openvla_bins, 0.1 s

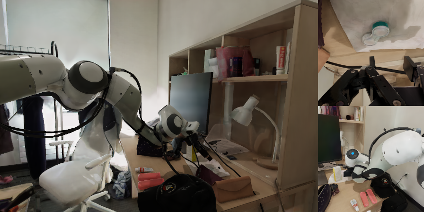R 254 261 827, 68 73 11, -1 -14 99, 49. Camera 432, 1 -99 -12

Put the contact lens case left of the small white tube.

128 128 128 128 128 128 140
